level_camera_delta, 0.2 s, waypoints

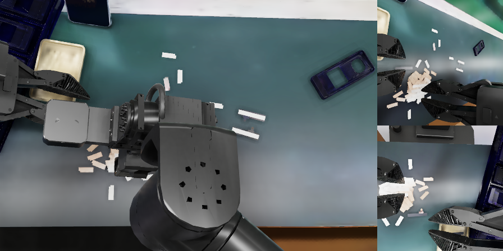R -60 800 105, -28 96 1, 4 1 100, 17. L -120 794 178, 77 64 -3, -4 0 -100, 17. Camera 850, 5 98 18, 100 -5 0

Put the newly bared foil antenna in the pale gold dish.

R500495502501500500501 L500501500500500499501
